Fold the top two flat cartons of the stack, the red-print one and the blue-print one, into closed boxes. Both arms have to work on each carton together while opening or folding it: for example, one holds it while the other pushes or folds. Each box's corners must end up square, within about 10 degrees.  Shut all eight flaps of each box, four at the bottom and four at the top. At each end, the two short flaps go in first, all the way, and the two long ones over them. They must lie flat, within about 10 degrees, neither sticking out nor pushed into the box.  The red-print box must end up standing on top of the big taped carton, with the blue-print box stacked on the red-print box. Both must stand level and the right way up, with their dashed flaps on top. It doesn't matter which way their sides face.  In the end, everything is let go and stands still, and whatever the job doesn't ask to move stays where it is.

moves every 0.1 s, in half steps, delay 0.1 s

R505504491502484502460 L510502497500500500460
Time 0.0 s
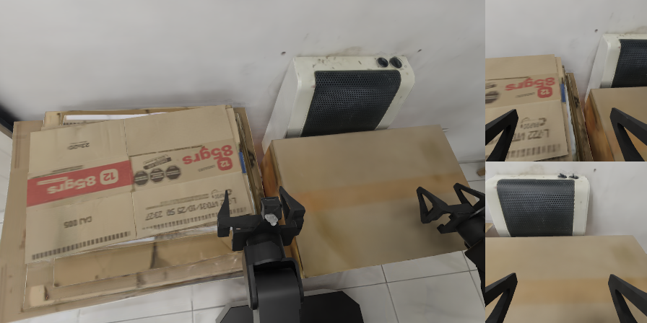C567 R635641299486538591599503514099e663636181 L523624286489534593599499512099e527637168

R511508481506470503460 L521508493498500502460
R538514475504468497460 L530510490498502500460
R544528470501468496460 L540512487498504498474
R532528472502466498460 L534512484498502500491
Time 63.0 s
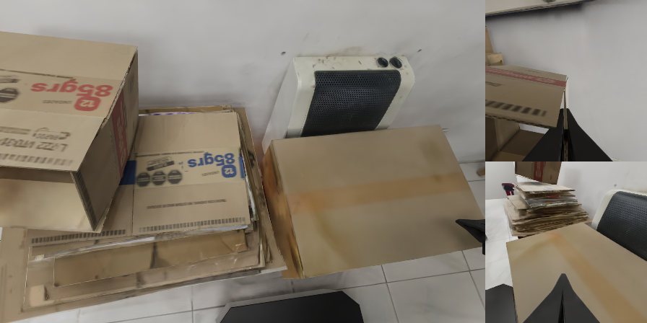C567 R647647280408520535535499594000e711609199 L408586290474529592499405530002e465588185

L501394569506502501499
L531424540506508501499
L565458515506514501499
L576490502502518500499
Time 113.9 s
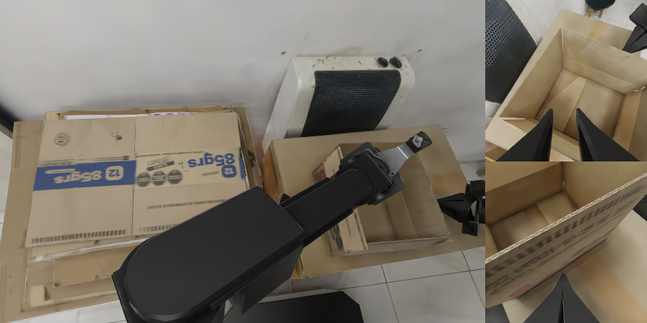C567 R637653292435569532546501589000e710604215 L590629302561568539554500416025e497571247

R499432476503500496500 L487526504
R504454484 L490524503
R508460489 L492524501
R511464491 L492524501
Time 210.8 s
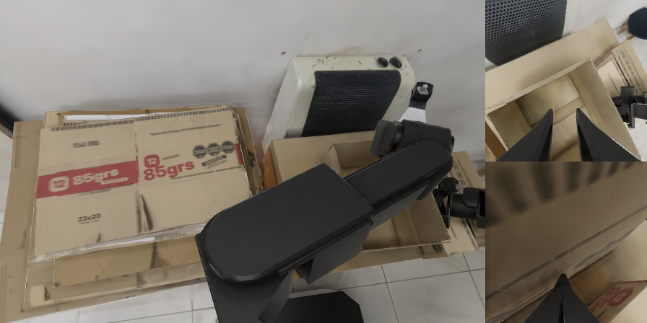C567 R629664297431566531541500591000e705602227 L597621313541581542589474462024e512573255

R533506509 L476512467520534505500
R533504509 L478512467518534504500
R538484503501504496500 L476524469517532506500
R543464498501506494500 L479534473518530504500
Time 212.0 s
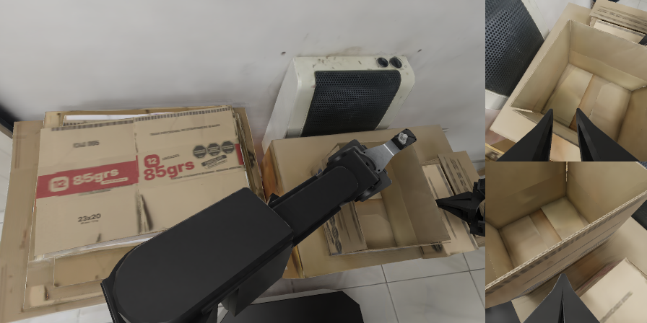C567 R635646290436570531545501589000e715594220 L585630304559569541556501417024e495571246

R505458493e514490486 L504518488
R509462493 L503514490
R503460490502502498500 L503508494
R511464495
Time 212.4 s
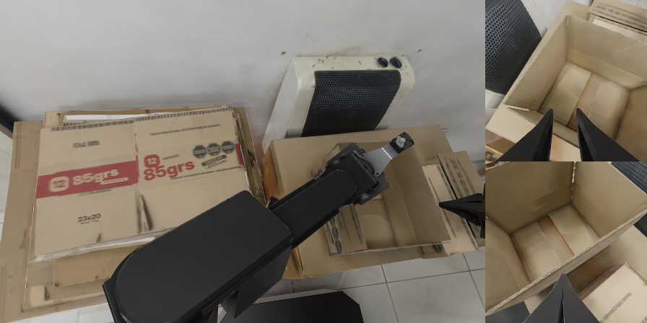C567 R632640287435570531545501589000e717593218 L585632303559570540556500417024e495572246

R513470496
R512476498
R514480498
R516478500
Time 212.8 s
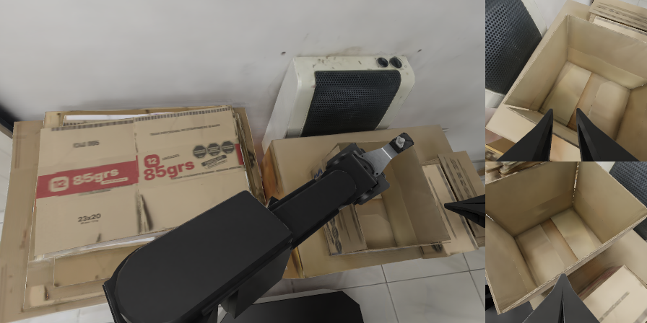C567 R631636286436570532545500589000e718592218 L585632303559570540556500417024e495572246

R516478500
R516480500
R516486502
R516490504
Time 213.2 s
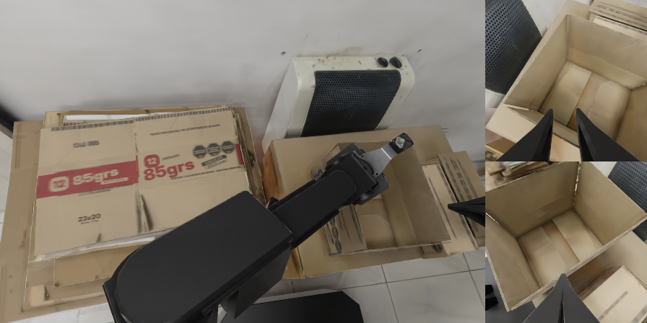C567 R631633285436570532545500590000e718591217 L585632303559570540556500417024e495572246

R517494506
R517492506
R517492506
R517492506
R515494506
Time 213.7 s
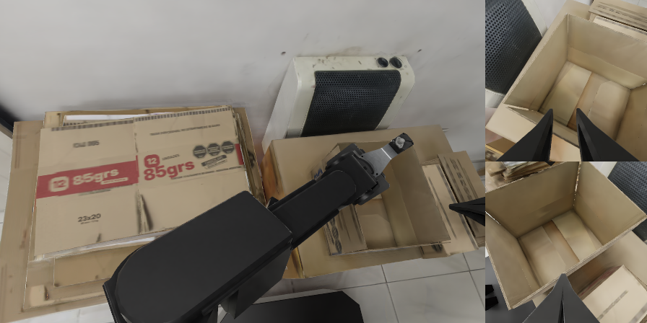C567 R632633285436570532545500589000e719590217 L585632303559570540557500417024e495572246

R508496503
hold
hold
hold
R472502500 L498504500500500500476
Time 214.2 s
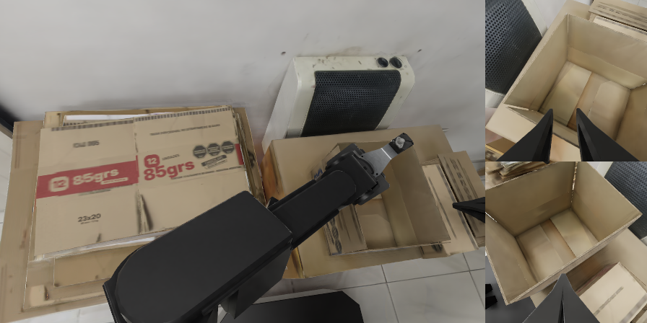C567 R633632285437570533546500589000e719590217 L585632303559570540557500417024e495572246

R441504500 L498506500500500500476
R414502496 L498508500500500500488
R438520498501496508500 L484532500
R490544503501496504500 L468556500
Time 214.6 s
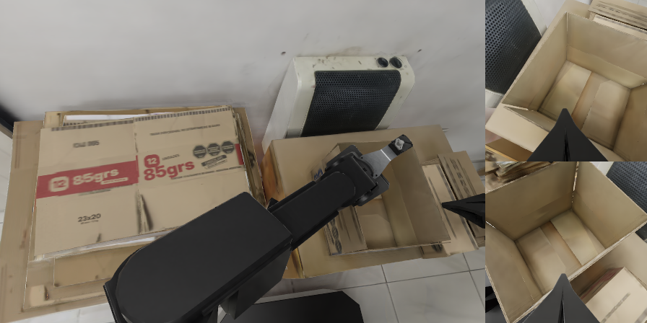C567 R626634285438571533547500588000e716594219 L585633303560569541556500417000e495573245

R523554507 L464558497
R546554504495504495500 L446542499497496504500
R556538504 L435522503
R573536510499502494500 L417530501497496504500
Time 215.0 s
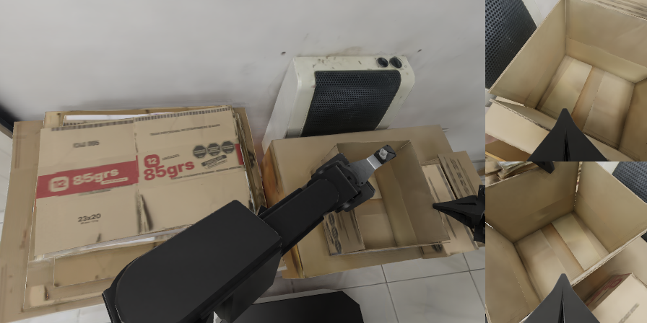C567 R628639286435568533545500589000e715595218 L582640301562568540554500416000e493575243

R578542508497504494500 L411536500497494506500
R547514496495506493500 L444506511497494506500
R516480484495504493500 L486468516
R479442475 L514432528
